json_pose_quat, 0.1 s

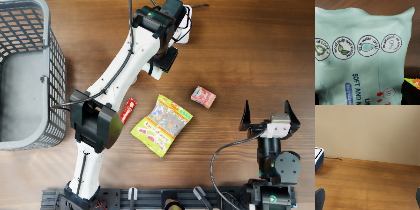R 244 -272 200, 100 -8 1, -8 -98 17, 101. L 407 33 160, 17 3 -99, -52 -85 -11, 65. Camera 30 29 904, 30 0 -95, -2 -100 -1
{"right": {"position": [0.244, -0.272, 0.200], "rotation": [0.088, 0.705, 0.030, 0.704], "gripper": 0.101}, "left": {"position": [0.407, 0.033, 0.160], "rotation": [0.037, -0.958, 0.274, -0.077], "gripper": 0.065}}

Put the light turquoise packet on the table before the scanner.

{"right": {"rotation": [0.088, 0.704, 0.030, 0.704]}, "left": {"position": [0.413, 0.002, 0.132], "rotation": [0.026, -0.953, 0.293, -0.073], "gripper": 0.061}}
